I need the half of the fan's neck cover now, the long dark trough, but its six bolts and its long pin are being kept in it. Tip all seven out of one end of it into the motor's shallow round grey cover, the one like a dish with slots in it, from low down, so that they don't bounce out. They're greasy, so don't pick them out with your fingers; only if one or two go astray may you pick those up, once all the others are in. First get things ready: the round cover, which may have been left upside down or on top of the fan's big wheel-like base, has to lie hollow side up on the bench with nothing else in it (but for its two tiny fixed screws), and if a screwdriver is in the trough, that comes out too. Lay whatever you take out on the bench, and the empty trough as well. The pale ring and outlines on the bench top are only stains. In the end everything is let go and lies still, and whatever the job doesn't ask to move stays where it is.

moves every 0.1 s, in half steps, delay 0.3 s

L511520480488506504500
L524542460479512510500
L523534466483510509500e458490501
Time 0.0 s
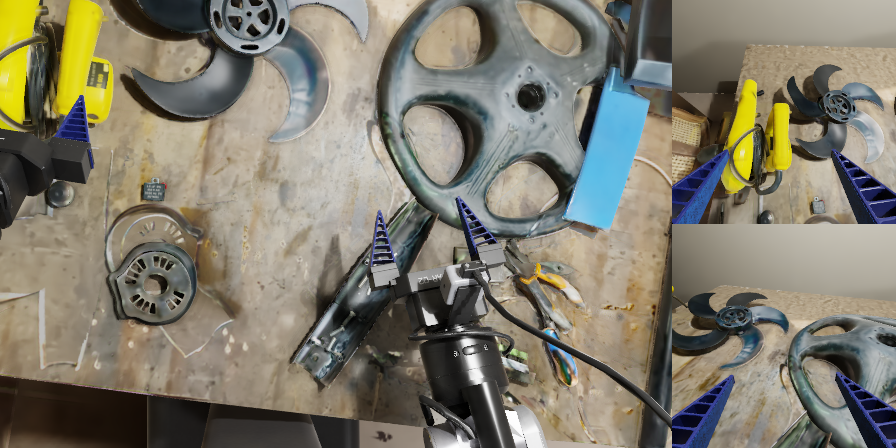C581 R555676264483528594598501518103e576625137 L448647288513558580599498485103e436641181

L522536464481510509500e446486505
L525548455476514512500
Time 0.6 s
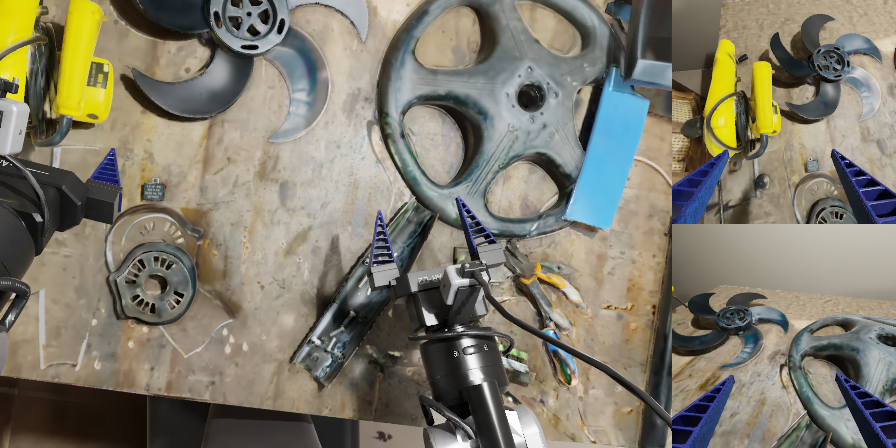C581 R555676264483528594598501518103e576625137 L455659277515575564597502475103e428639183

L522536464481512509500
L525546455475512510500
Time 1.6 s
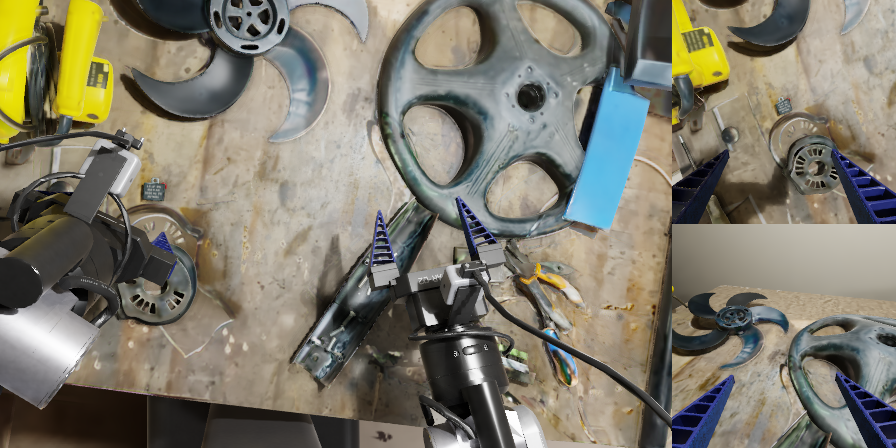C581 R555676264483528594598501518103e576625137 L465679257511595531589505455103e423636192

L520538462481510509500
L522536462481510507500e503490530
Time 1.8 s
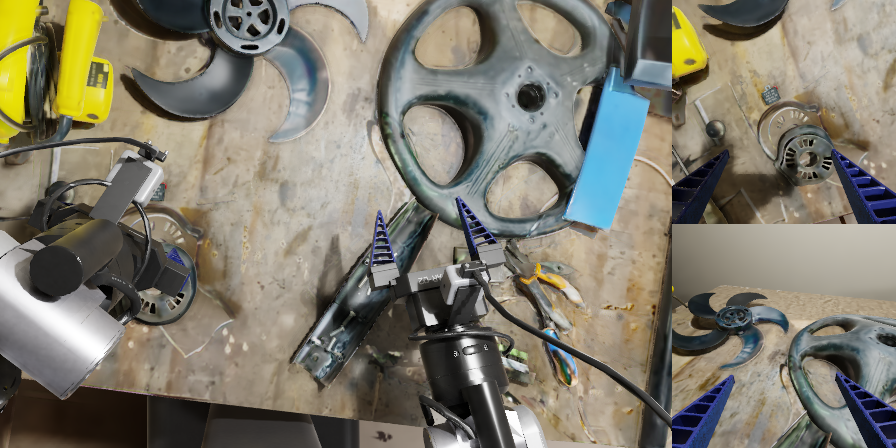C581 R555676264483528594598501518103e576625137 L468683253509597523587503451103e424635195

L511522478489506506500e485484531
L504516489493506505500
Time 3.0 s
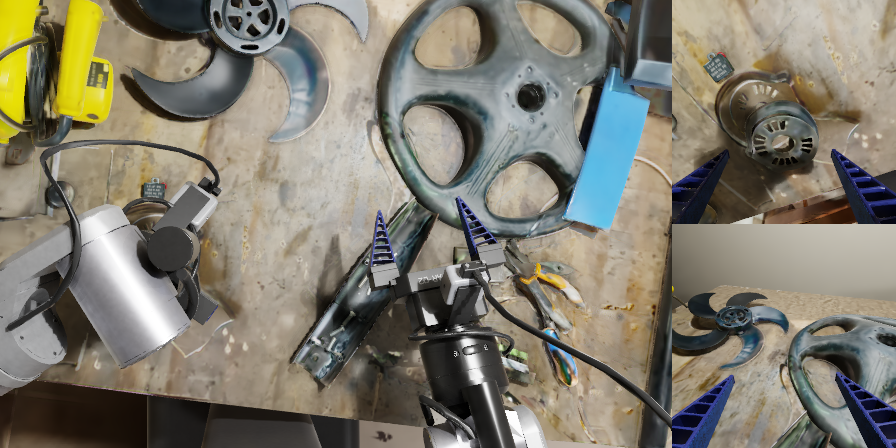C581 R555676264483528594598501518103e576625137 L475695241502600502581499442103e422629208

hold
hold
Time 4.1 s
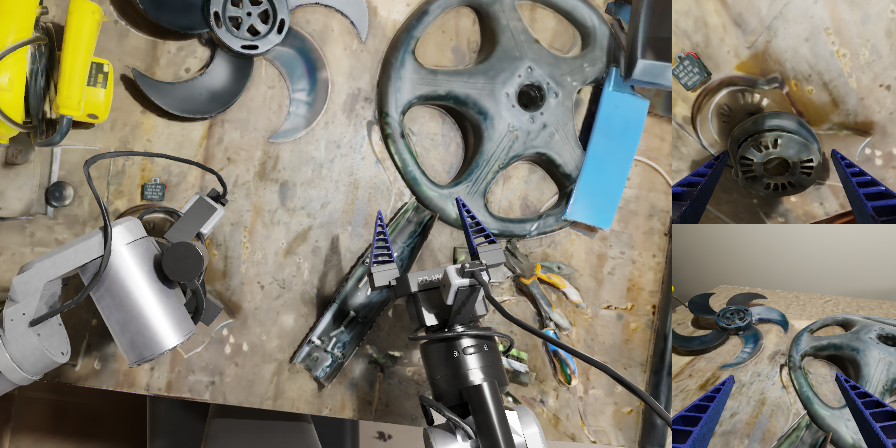C581 R555676264483528594598501518103e576625137 L475707240502600504580501440103e421629207

L481504471
L481502473
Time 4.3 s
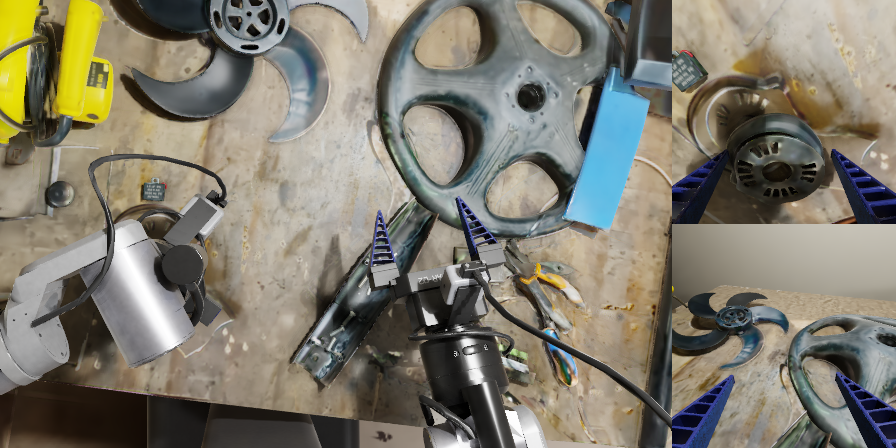C581 R555676264483528594598501518103e576625137 L474708240502600504580501440103e420629207

L489502482500500498460
L497502492500500500460
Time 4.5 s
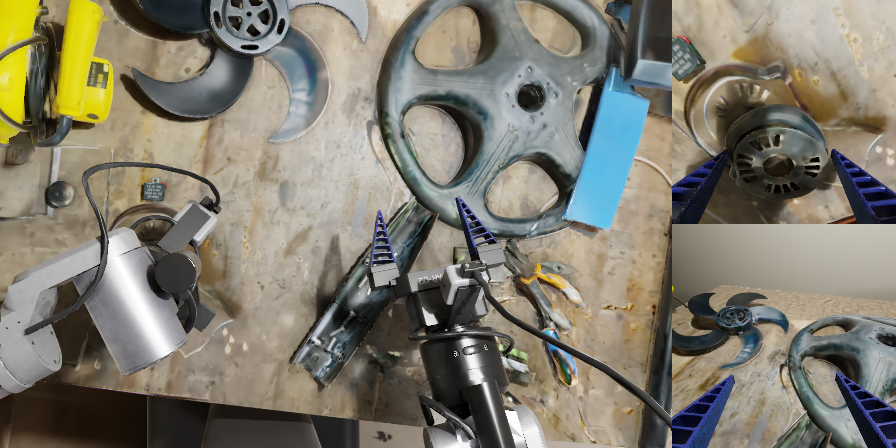C581 R555676264483528594598501518103e576625137 L472708237502600504580501440103e418629205

L502502498500500500460
L502502498498500500460
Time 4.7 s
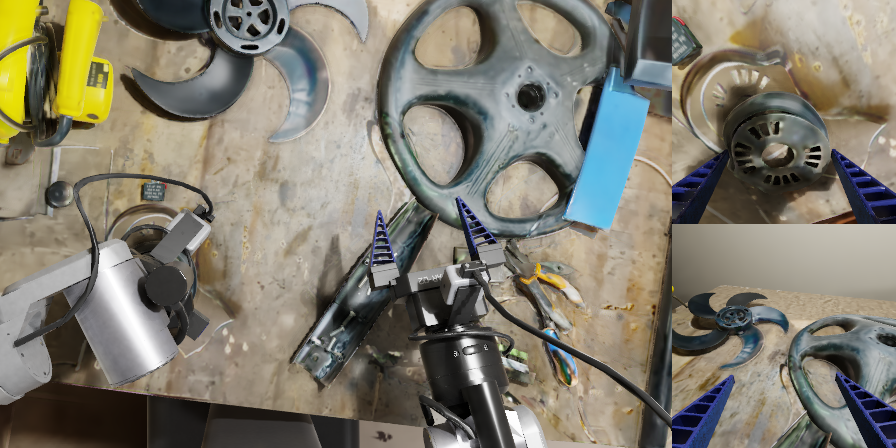C581 R555676264483528594598501518103e576625137 L470709235502600504580501440094e416629203

L502500498498500500460
L502476498
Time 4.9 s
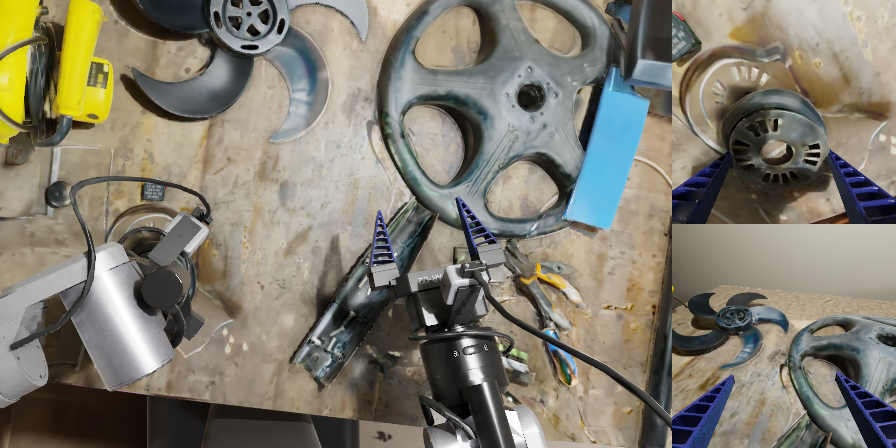C581 R555676264483528594598501518103e576625137 L470709235502600504580501440094e416628203

L502452498
L501436506
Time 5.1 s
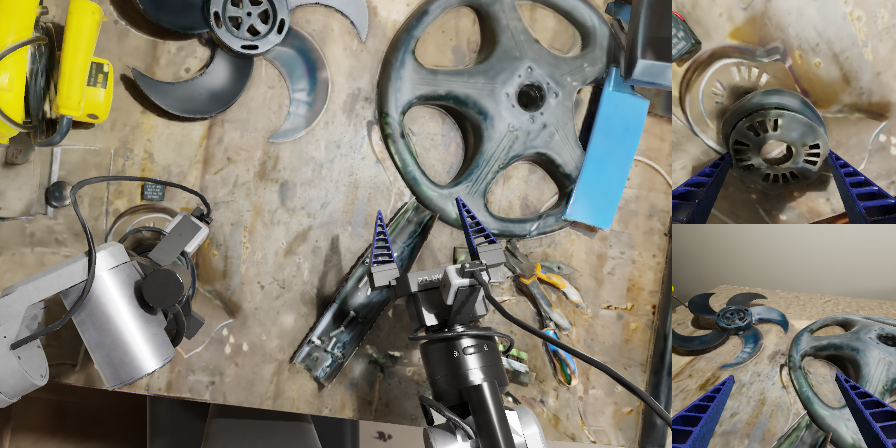C581 R555676264483528594598501518103e576625137 L470709235502600504580501440094e416628203

L501436504e483472529
L501462504e486478523
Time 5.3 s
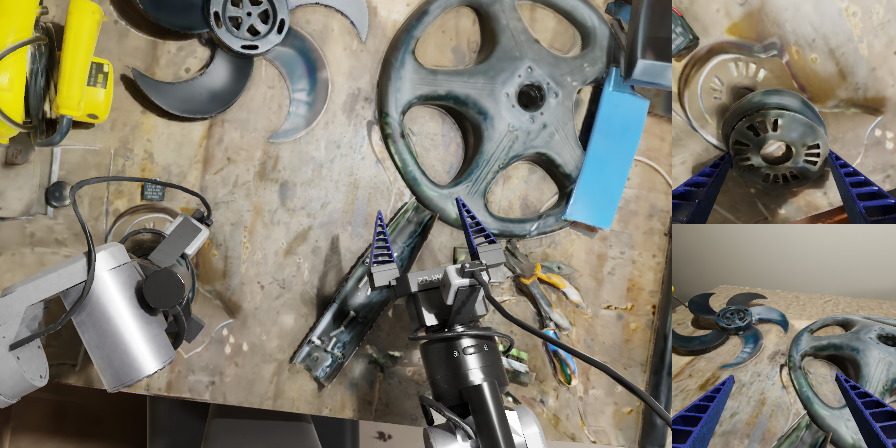C581 R555676264483528594598501518103e576625137 L470704234501600503580500440094e416628204

L501486506
L500498500
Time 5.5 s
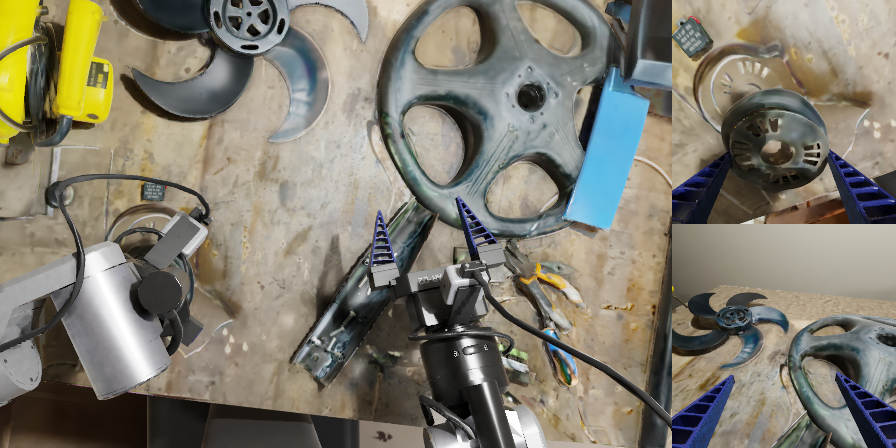C581 R555676264483528594598501518103e576625137 L471698234502600502580500440094e414626206

hold
hold
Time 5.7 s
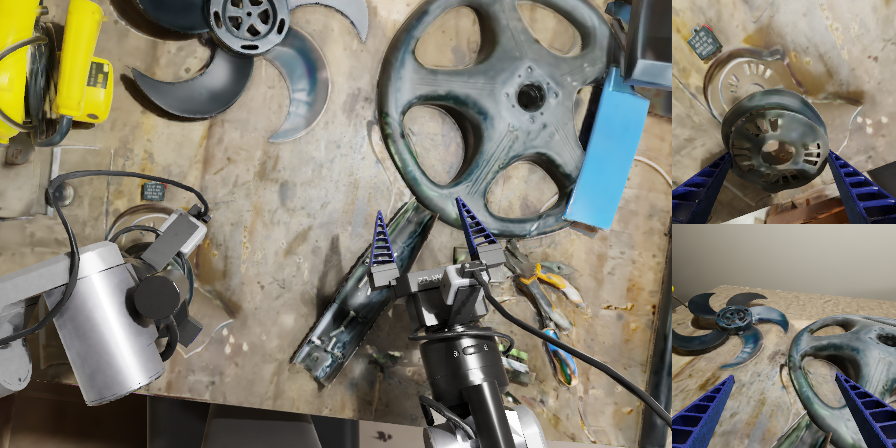C581 R555676264483528594598501518103e576625137 L470696235502600503580500440094e413624208

R488492498492494513494 L510490509497498484490
R473486496484488525494 L521480517495496470490
R465478498483484529490 L520476523494492466490
R463478496481484530493 L522476521494492464490
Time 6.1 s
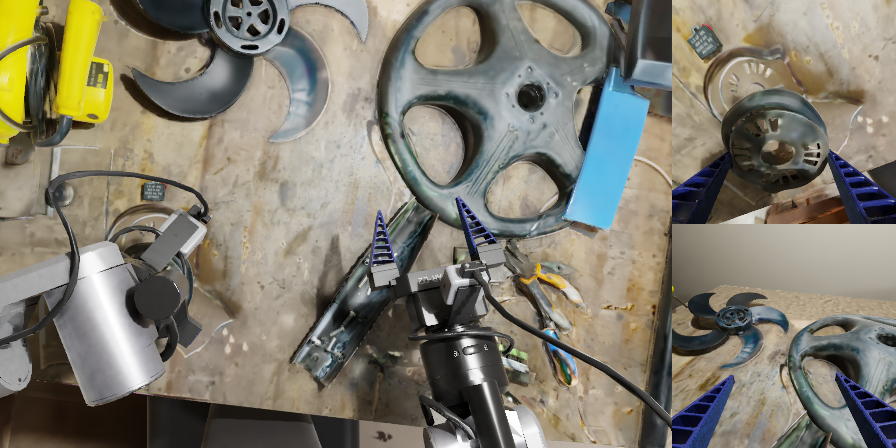C581 R554676263481530593598505519102e580624138 L472696235506600502580496440094e412624207

R463478494481484530490 L518476523494492464490
R463478496483486529493 L518478523492492467490
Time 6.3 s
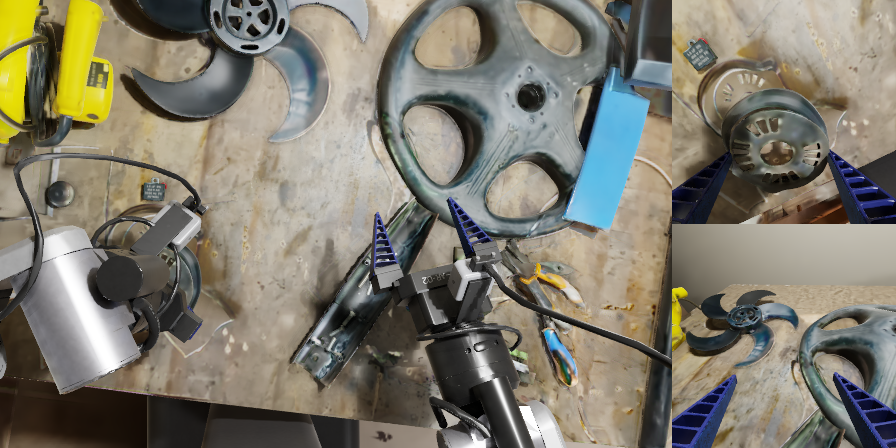C581 R551674263472533590596518523096e588622141 L475693237519598500580485441094e409622205

R465480496483486529490 L518478523492492467490
R464480494481484530493 L518478523492492467490
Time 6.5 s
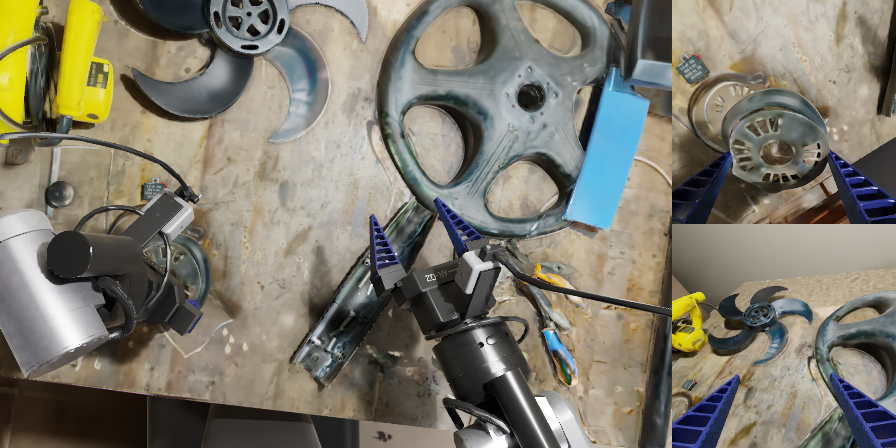C581 R548672262464536586592530526090e596619145 L477690239532595498578473443094e406621204

R465480496483484529490 L518478523492492467490
R467480495482484527493 L518478523492492467490
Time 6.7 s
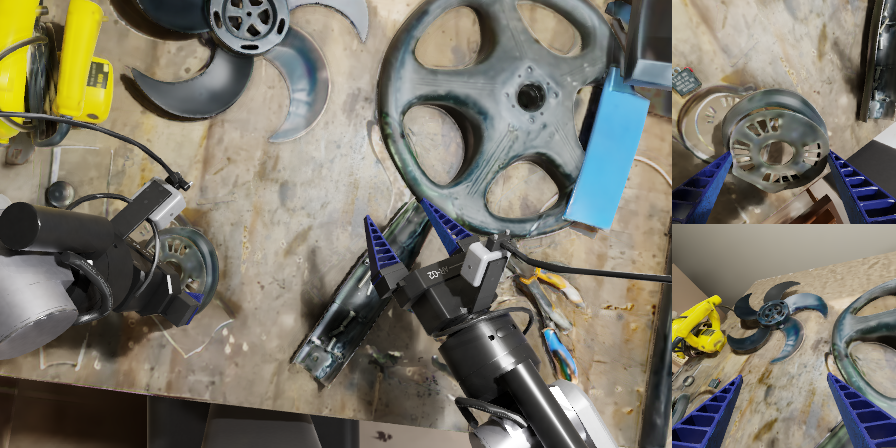C581 R544670262456537582586542527084e604615150 L480687241544590496575462446094e405621202

R468484493480484528490 L518478523492492465490
R468484493481484530493 L520478523492492465490
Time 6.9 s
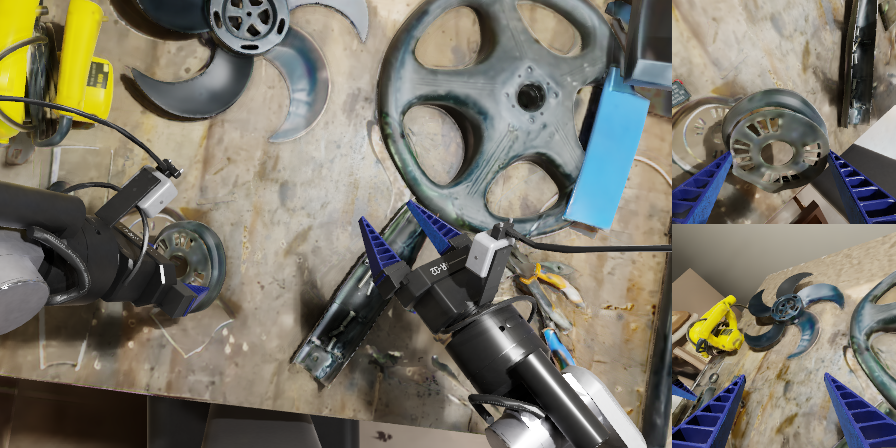C581 R540667261447537576579554529078e611611158 L482685243554584495570451448094e404621200

R468486493481486530490 L520480523492490467490
R470486493482486527493 L520478523492492467490
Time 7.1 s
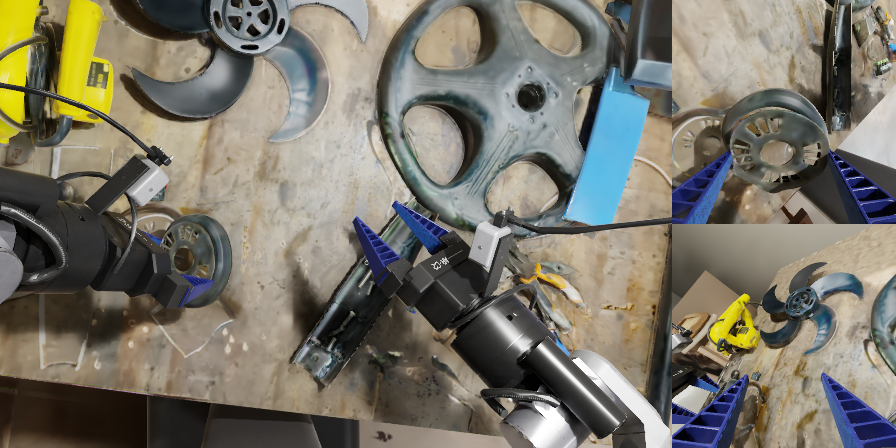C581 R537665261439536571571564529072e618604168 L485682245565576494564441451094e404622199

R468484493482484527489 L520478523492492465490
R470486493480484528493 L518478523492492465490
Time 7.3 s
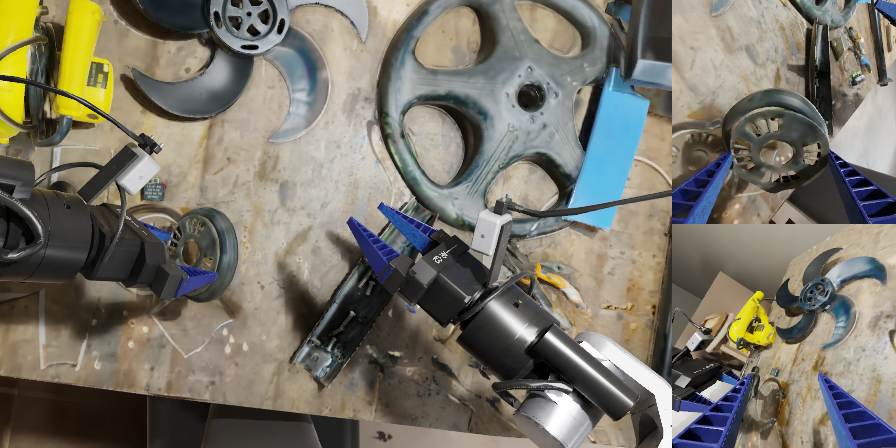C581 R533663260432533565562574527066e622598179 L487679248574567494557432454094e405623199

R471486495482484527490 L518480523490492465490
R471486495482484527493 L518478523490492465490
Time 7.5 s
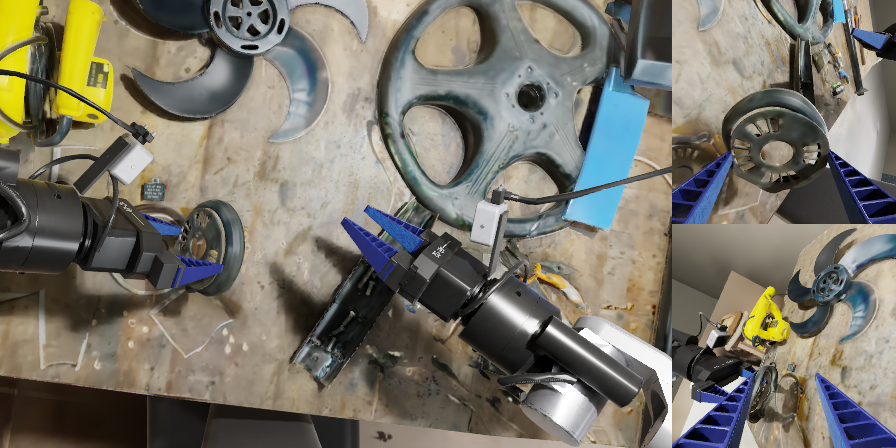C581 R530661259425529559551582524060e623594188 L490676250582557494549424457094e408625198

R471484495482486527490 L520476525492492467490
R469484495483486529493 L520476523492494467490
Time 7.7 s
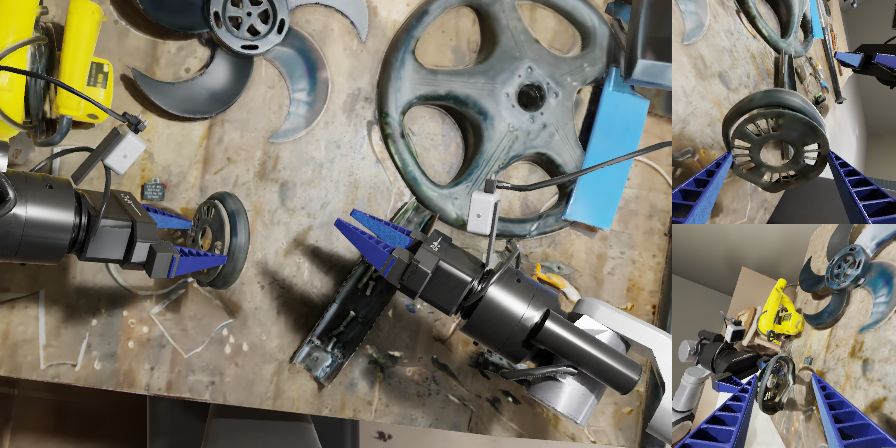C581 R527659259419525553541589521054e622592195 L492674252589545494539417460094e411627199

R471486495482486527490 L520478521493494469490
R477488498486488523493 L515482520493494473490
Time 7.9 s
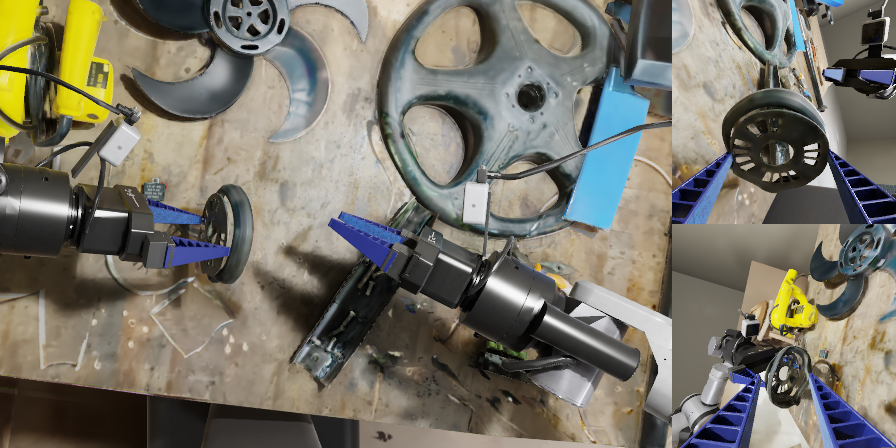C581 R525658258415521548533593517049e621592199 L494672254593536495532413463094e413628200

R484490499489492518500 L511486516494496479490
R491496497493496509500 L506492511496496488490
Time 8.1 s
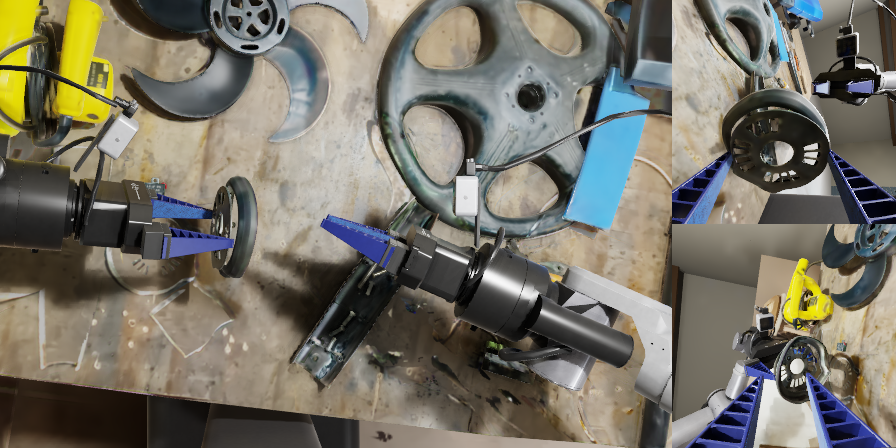C581 R521656257410513541519598511042e618594203 L496669256597522496520408466094e418630202

R491498497495496507493 L506492509498498490490
R489494498495496509493 L507492507498498488490
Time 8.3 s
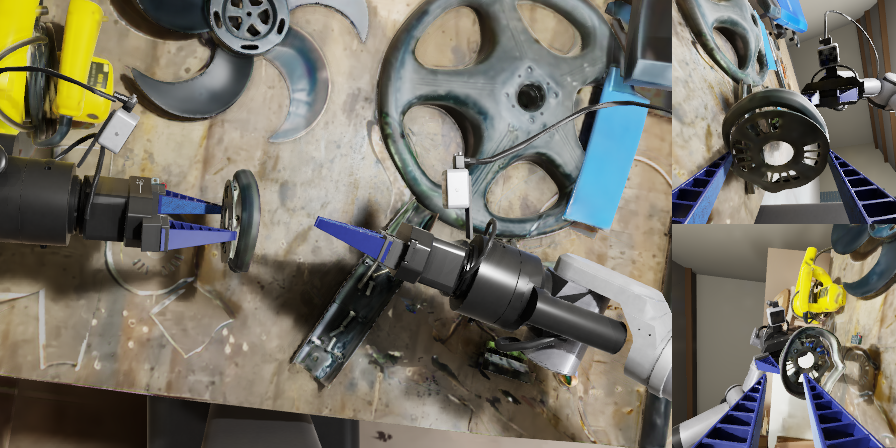C581 R519654257408508538512599507038e617596205 L498667257599514497512406468094e421631203

R488494498493496509500 L508492509496498488490
R489494498493494509500 L506492509498498488490
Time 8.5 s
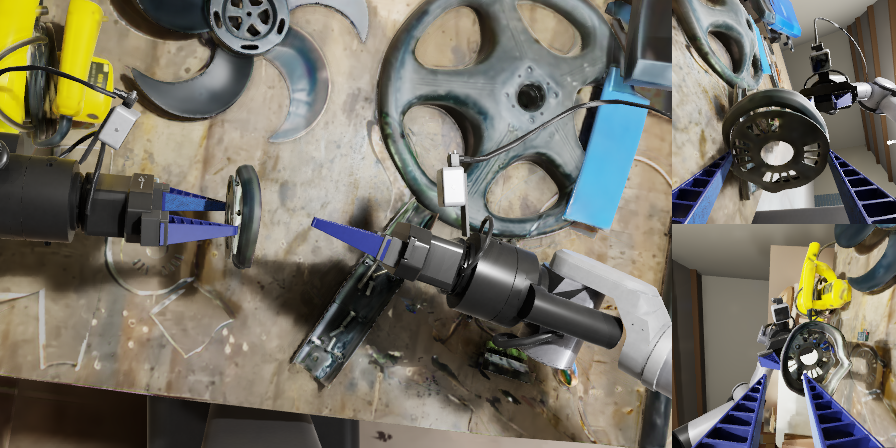C581 R518654257407507537510599505035e616597206 L498667258599511498510406468094e423631205

R489494498494494511500 L506490509498496488490
R489496498493496509500 L507490507496496488490
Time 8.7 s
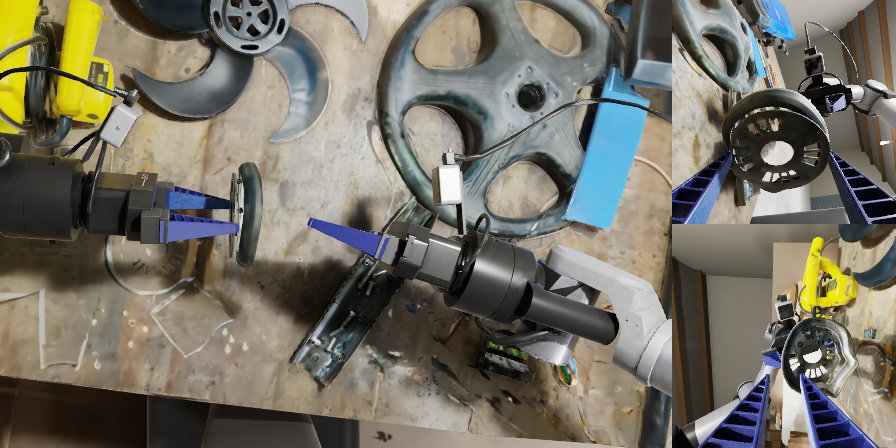C581 R517653257407505536506600503032e615598207 L499666259600507498506405470094e424631206

R493500497497498505500 L505494505499498492490
L503498504
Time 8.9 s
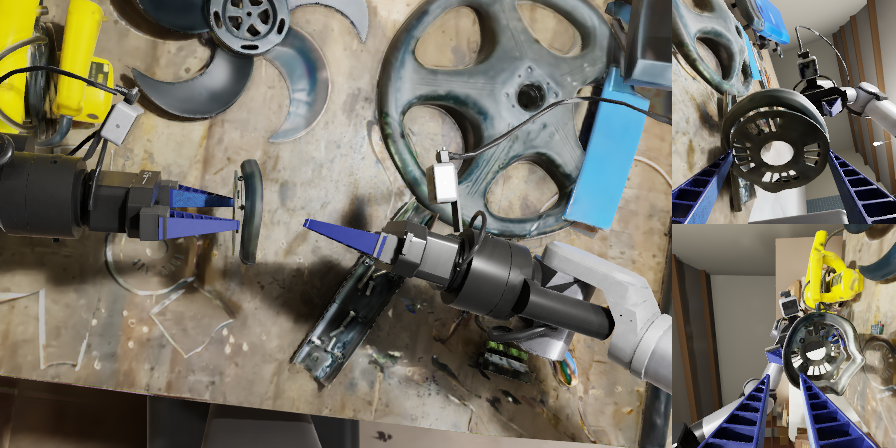C581 R516652257406501534502600501032e614599208 L500665260600503499502405470094e426631207

hold
hold
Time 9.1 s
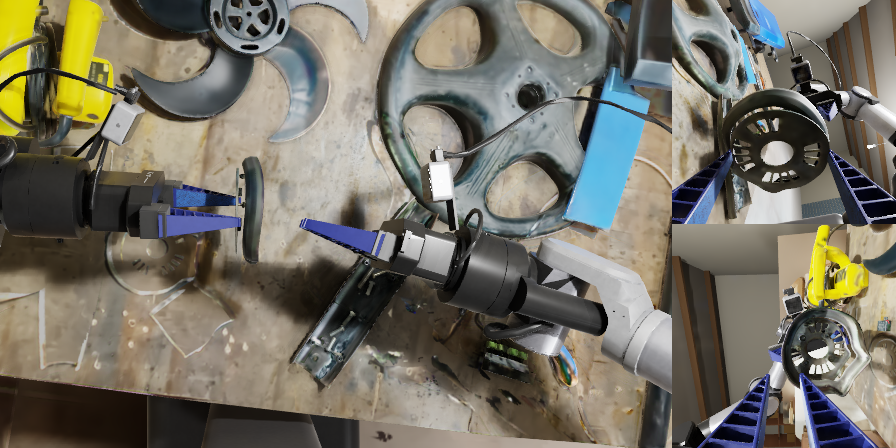C581 R515652257406500533500600499032e613600209 L500664260600500500500404471094e427631208

hold
R481500505
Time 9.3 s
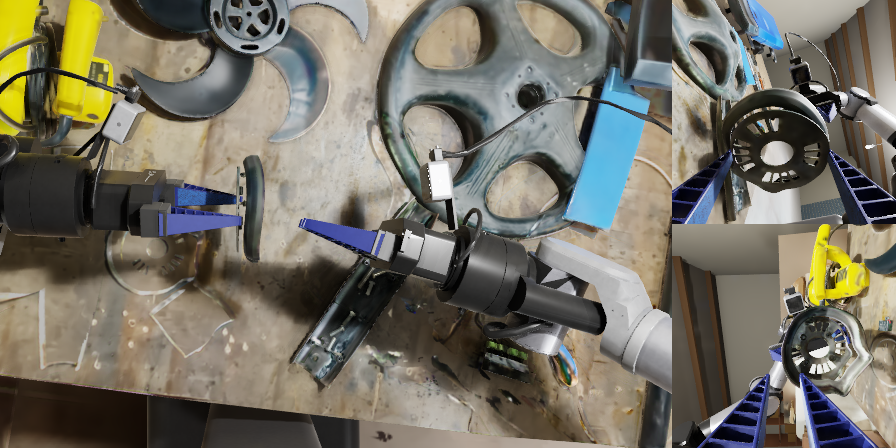C581 R515652257406500533500600500032e613600209 L500664260600500500500404471094e427631208

R465500510
R464498512
R469496511
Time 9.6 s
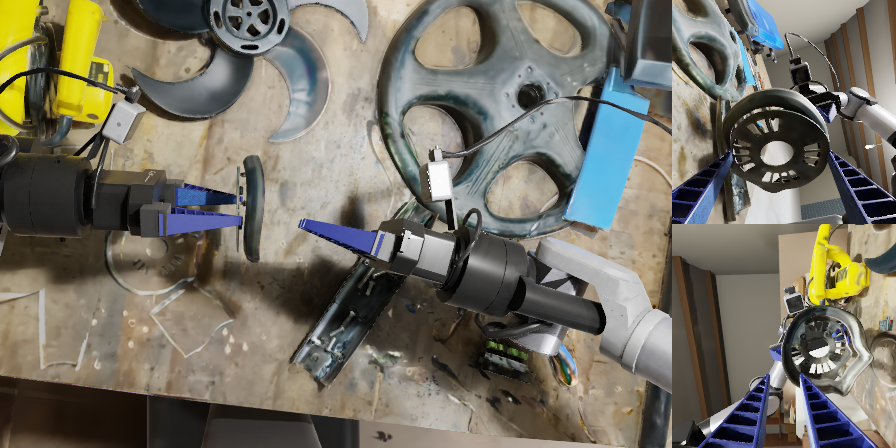C581 R514653257406500533500600499032e613601209 L500664260600499500499404471094e427631208

R475496510
R479496510
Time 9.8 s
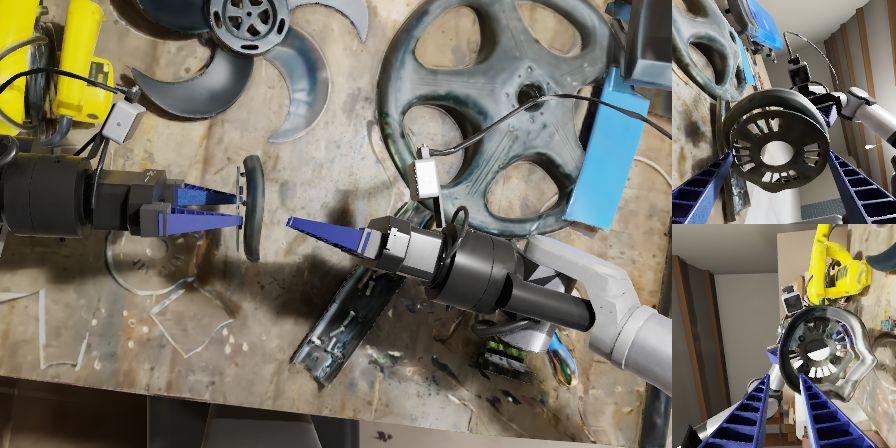C581 R510653258405501533500600499032e611602210 L500664260600499500499404471094e427631208

R485496509
R485498507
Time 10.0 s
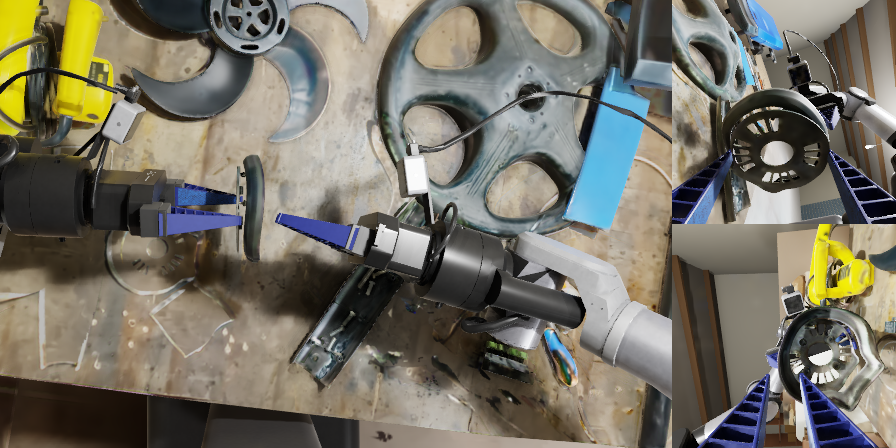C581 R508653258405501533500600499032e610603211 L500664260600499500499404471094e428631208

R485498509
R485498509
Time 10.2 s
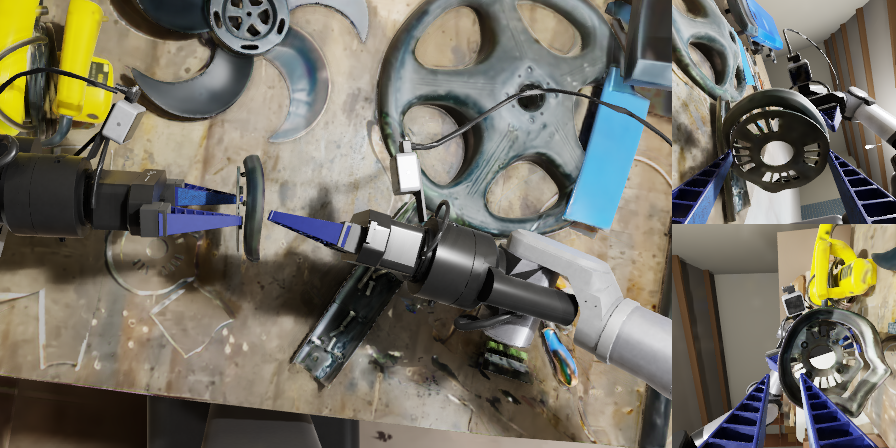C581 R506653259405500533500600499032e610603211 L500664260600499500499404471094e428631208

R489496508
R495498507500500500468
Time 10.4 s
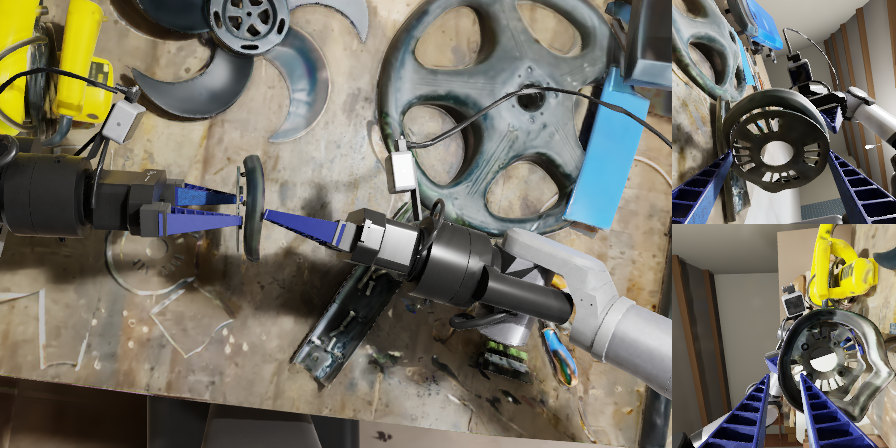C581 R504653259405500532500600499032e609604212 L500664260600499500499404471094e428631208

R499498504500500500468
R498498502500500500482
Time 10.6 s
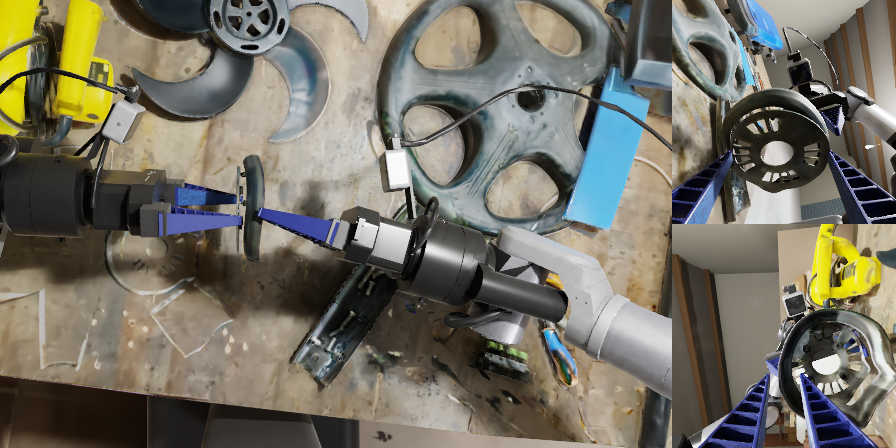C581 R503653259405500532500600499032e608604212 L500664260600499500499404471094e428631208

R498498502500500500491
R500500502500500500491
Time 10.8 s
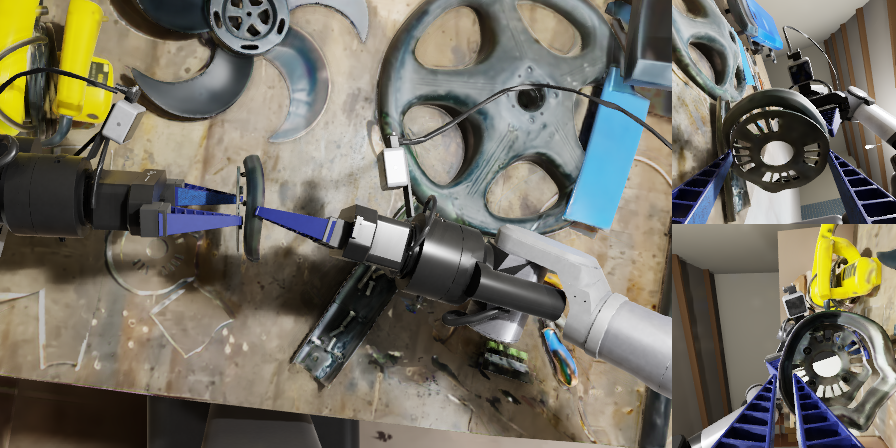C581 R503652260405500532500600499010e608605213 L500664260600499500499404471094e428631208

R500500502500500500491
hold
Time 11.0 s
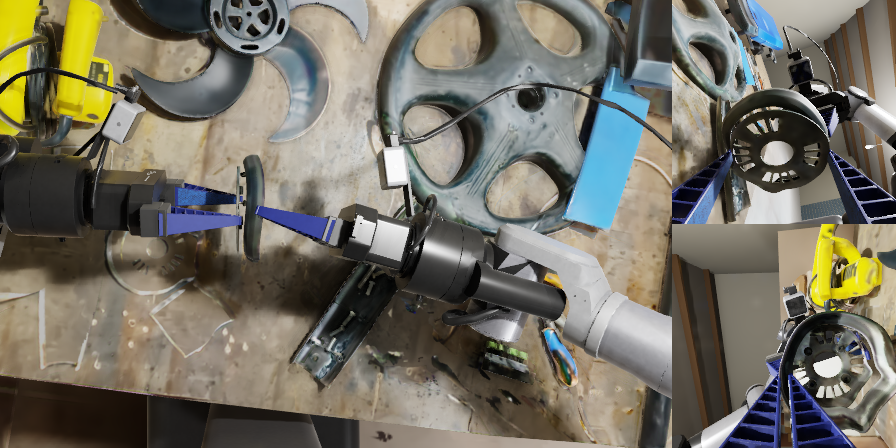C581 R503652260405500532500600499010e608604213 L500664260600499500499404471094e428631208

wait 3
L500500500500500500514
L500500500500500500510
L500500500500500500509
hold
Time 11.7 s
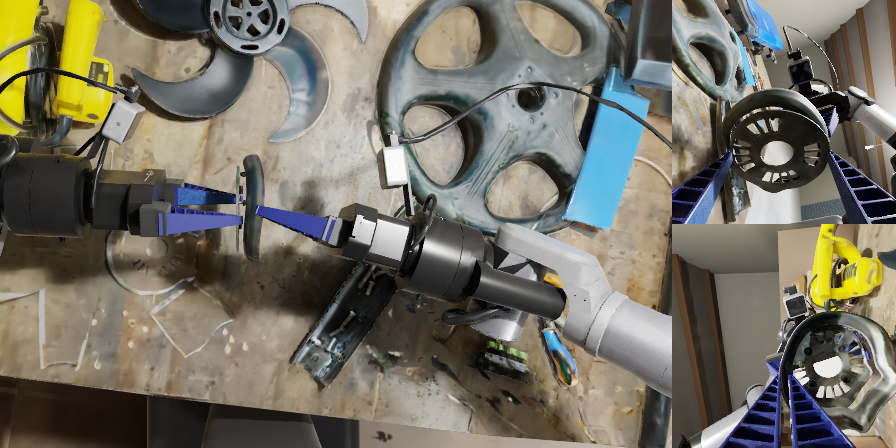C581 R503652260405500532500600499010e608604213 L500664260600499500499404471094e428631208

hold
hold
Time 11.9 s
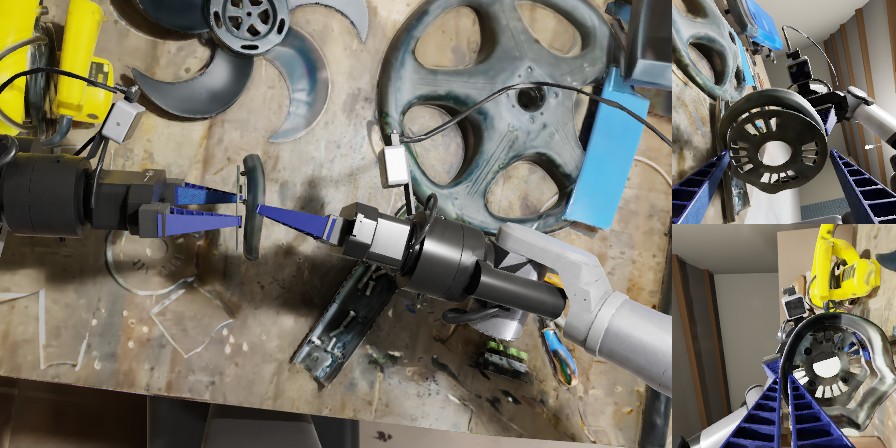C581 R503653260405501533500600499009e608604213 L500664260600499500499404471102e428631208

hold
L469498495
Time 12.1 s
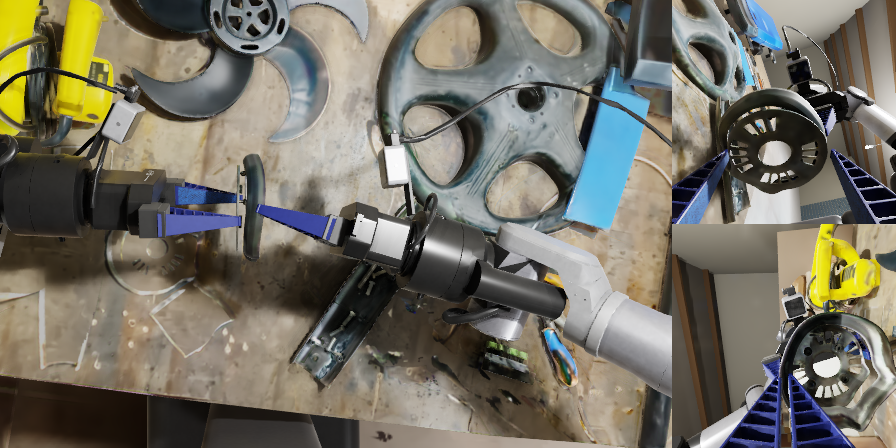C581 R503653260405501533500600499009e608604213 L500664260600499500499404471102e428631208

L440496490
L440498490
R520510499501502494492 L444496483
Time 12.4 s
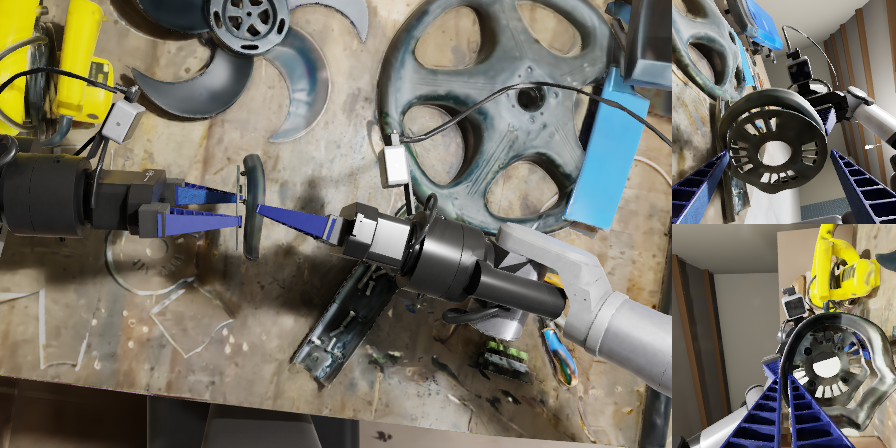C581 R503653260405500532500600499009e608604213 L499664260600499499499404471102e426631208

R538520496500502488492 L437490476
R540524495498502488492 L444492479
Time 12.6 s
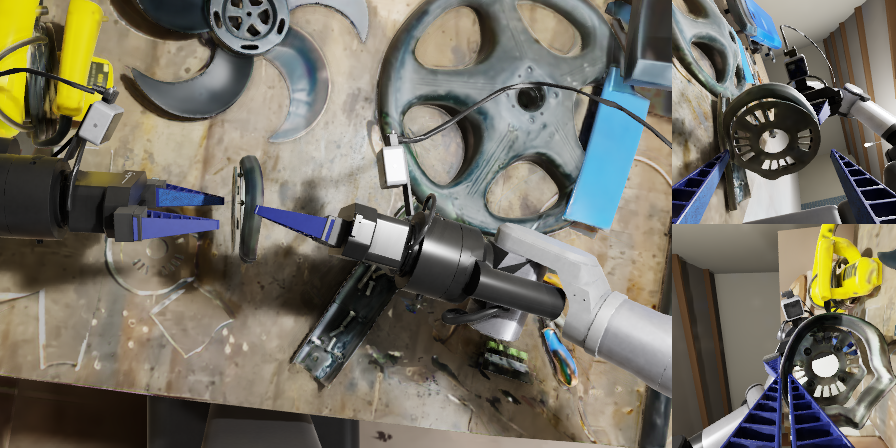C581 R503652260405500532500600499009e608604213 L494663259600499500499405470102e424630207

R522522496497502480492 L447490472
R512524500495504470492 L443486465
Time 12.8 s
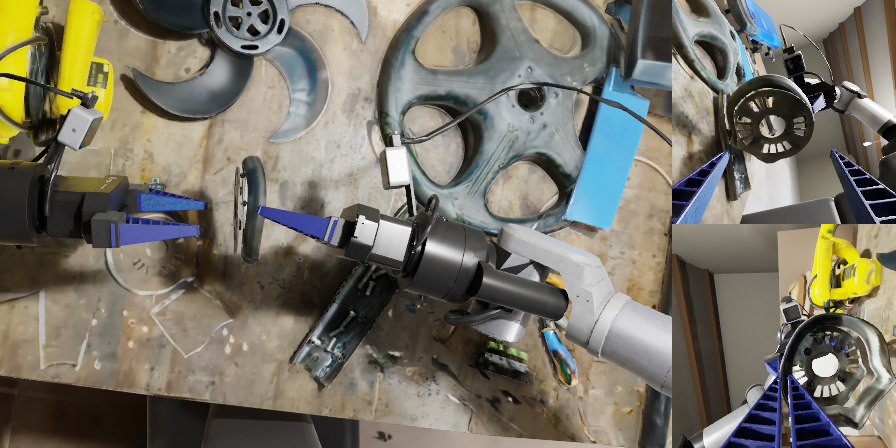C581 R505653260406502533502600500008e609603212 L488662257600499500499405470102e421630205

R507514503498502476492 L448490470
R505514503498502476492 L450488470e457484473
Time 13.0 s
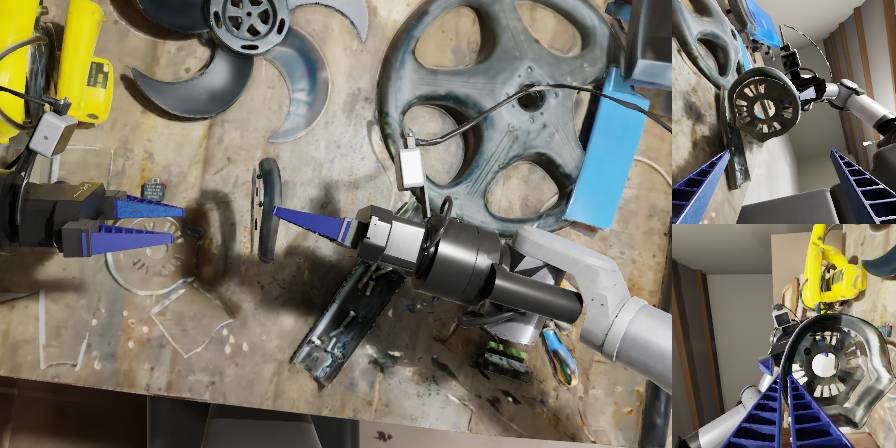C581 R508655260406507533507600499008e611601211 L483661255600499500499405470102e418630203

R507522507497504470492 L443484465e452478469
R505516505496504476492 L450494466
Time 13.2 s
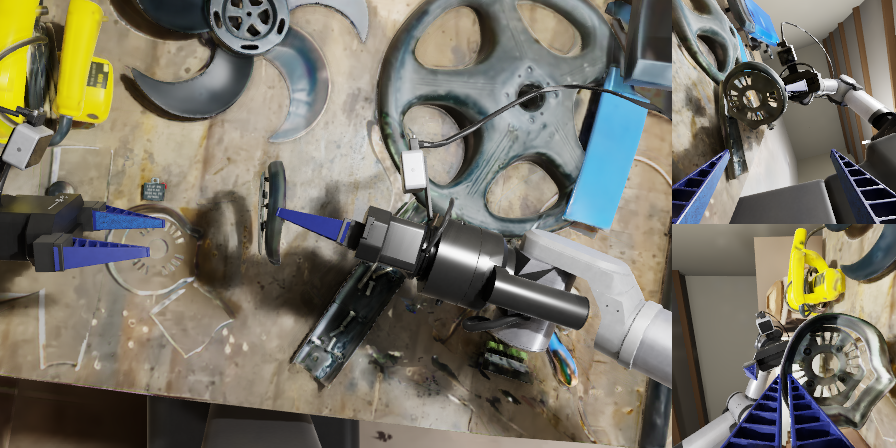C581 R509658260408517534517599497008e613597211 L477660252600499500499405470102e414629199

R505518507498504474492 L477496482
R508528511496504466492 L493498495
